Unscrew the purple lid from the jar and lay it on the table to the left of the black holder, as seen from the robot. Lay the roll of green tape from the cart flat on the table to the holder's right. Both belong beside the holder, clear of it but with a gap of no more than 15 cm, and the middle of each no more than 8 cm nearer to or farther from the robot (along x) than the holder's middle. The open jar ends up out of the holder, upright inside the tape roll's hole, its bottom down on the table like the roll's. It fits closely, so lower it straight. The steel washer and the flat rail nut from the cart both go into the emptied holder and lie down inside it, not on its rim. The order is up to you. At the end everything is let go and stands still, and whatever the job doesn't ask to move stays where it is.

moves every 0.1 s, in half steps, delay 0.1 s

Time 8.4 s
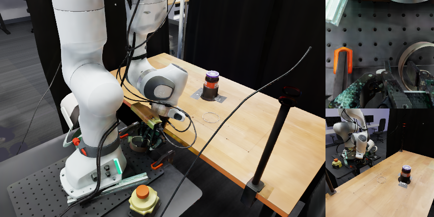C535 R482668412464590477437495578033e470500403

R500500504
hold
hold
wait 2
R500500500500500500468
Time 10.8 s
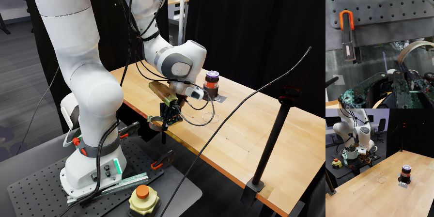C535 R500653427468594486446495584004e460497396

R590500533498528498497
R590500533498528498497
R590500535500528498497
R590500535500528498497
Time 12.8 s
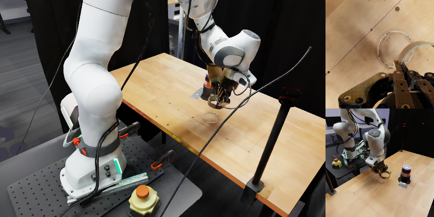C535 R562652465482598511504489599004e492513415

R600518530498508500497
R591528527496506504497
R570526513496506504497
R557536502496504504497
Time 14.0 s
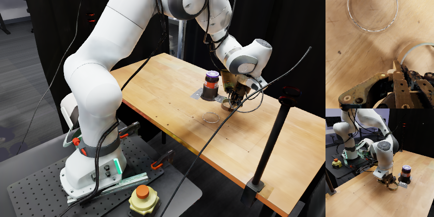C535 R580664475484598512507489599004e505529424

R514512480
R514512480
R514510480
R514506480
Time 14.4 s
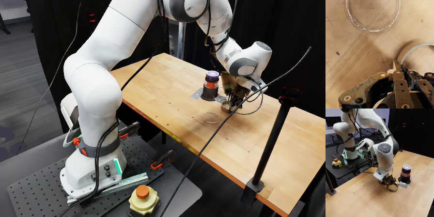C535 R580666475483598512507489599004e506531424

R514504480
R514504478
R514504478
R514504478
R514504478
R512504481
R508502485
R505502487
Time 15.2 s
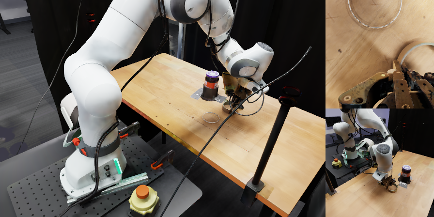C535 R581667474483598512509489599004e507531424

R501502490
R501502492
R499502492
R499502492
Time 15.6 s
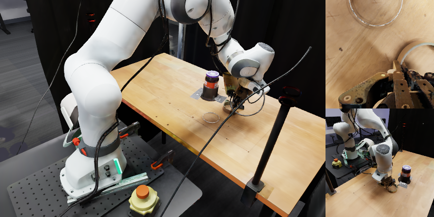C535 R582667474483598512509489599004e507531424

R499502492
R499502492
R497502494
R498502496
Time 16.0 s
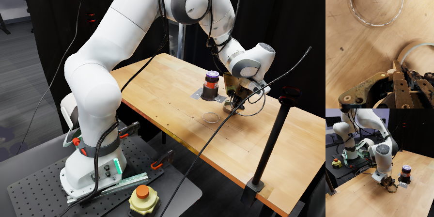C535 R582667474483598512509489599004e507531424

R498502496
R498502496
R498502496500500500540
R498504496500500500540
R498476498500500500540
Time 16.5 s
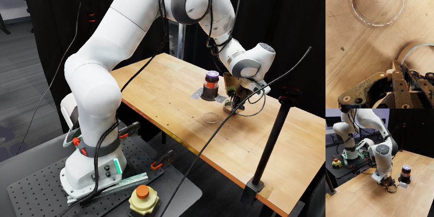C535 R582667473482598512509490599011e507532423

R498440504500498498540
R500500500500500500540
R500500500500500500540
R500504500500500500540
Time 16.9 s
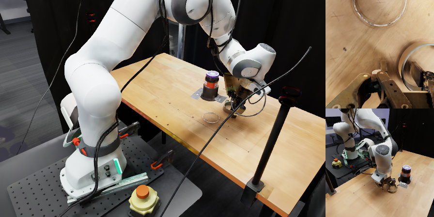C535 R581668472482598511509490599048e508532423

R500498504502500500535
R503492506502500498527
R503490508502500498517
R505486510502500498508
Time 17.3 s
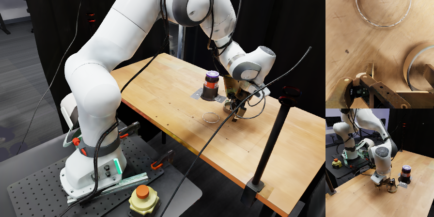C535 R581669471481598511510491599084e508533423

R505484510
R503486510
R499488506
R494492505
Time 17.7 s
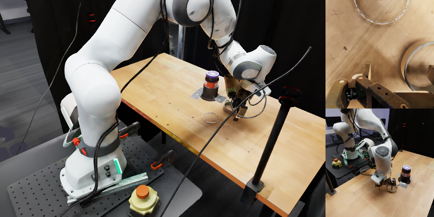C535 R582669472481598511510490599088e508533423

R494494503
R494496501
R494498501
R494498499
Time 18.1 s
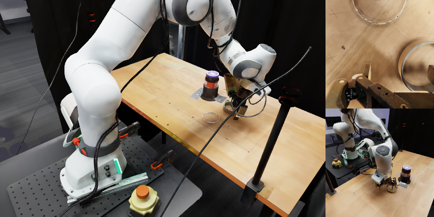C535 R582668473482598511509490599088e508532423

R494500497
R494500497
R496500496
hold
hold
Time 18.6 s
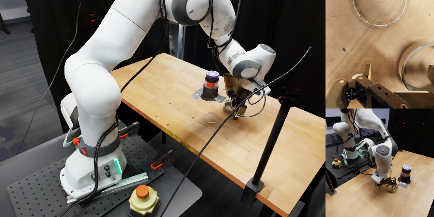C535 R581668473481598511510490599088e508532423

hold
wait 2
R502472500
R502444500
R500418500
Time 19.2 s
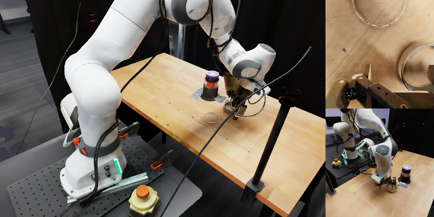C535 R582667473482598512510490599088e507531423

R498402498
R496398496496510498500
R495400492494520497500
R493404493489528495500
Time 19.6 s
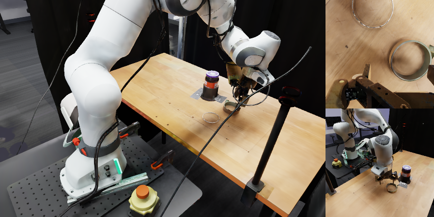C535 R582653474482598513513489599088e503525421

R491408493487532495500
R488410499487534495500
R486412505485534494500
R480424520485534494500
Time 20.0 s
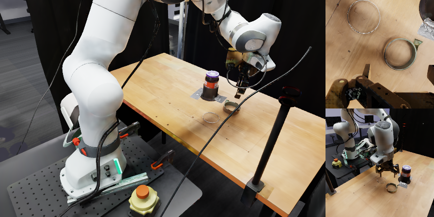C535 R582638475486598513530491595088e496518419

R473434535485534494500
R467456550485536494500
R464472560485536494500
R465492566485536494500
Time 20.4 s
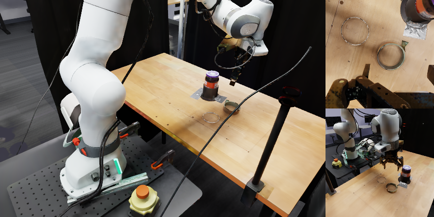C535 R578628481490599512545494589088e490514419

R467504568485536492500
R473512569485536492500
R479516573485536490500
R484518578487536487500
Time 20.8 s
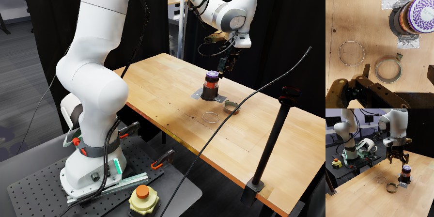C535 R568627493492599508564499577088e485513423

R490520581487536487500
R497522583489534487500
R504524576489530487500
R511522565489524487500
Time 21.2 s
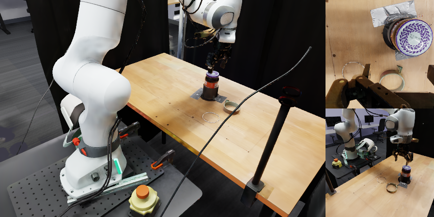C535 R561627504495600504577501564088e483514428

R519520544491516489500
R520518536493508491500
R521514532493502493500
R519514530495500492500
